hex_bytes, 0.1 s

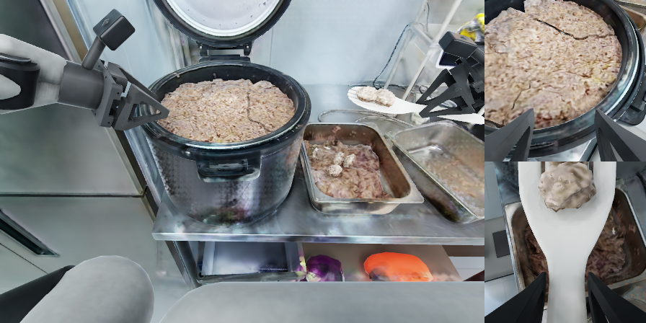R 381 276 430, -59 78 19, 27 -3 96, 36. L -148 226 357, 67 57 48, 57 1 -82, 53. Base. Camera 571, 0 71 70, 100 0 0

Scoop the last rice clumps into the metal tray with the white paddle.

7347D38127C07E5859C04800800800800800800665800800800
